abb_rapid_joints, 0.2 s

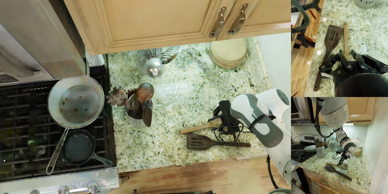R joints -74 38 41 -117 -2 124 49, 456 -206 38, -9 51 -86, 99 16 -1, 44. Camera 263 112 1104, 31 -1 -95, -5 -100 -1
MoveAbsJ [-73.5,38.4,41.4,-116.6,-2.3,124.3,48.6], vmax, fine, tool0;
g_MoveTo 44.1;

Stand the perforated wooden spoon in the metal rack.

MoveAbsJ [-72.2,39.7,40.2,-118.3,-3.3,128.8,49.0], vmax, fine, tool0;
g_MoveTo 43.7;
